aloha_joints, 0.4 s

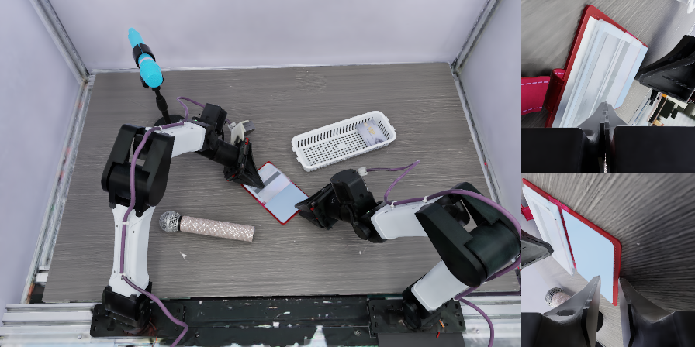R joints 32 91 25 21 -6 83, 262 -74 17, 54 47 -70, -52 -47 -71, 16. L joints -20 128 81 -28 53 -20, 333 34 24, -12 -81 -58, -7 -58 81, 0. Camera -166 14 960, 49 2 -87, -1 -100 -2
[-0.347, 2.232, 1.409, -0.483, 0.921, -0.343, 0.00, 0.557, 1.590, 0.433, 0.373, -0.102, 1.450, 0.18]

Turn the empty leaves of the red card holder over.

[-0.346, 2.202, 1.439, -0.548, 0.894, -0.355, 0.00, 0.534, 1.438, 0.385, 0.341, -0.153, 1.441, 0.19]
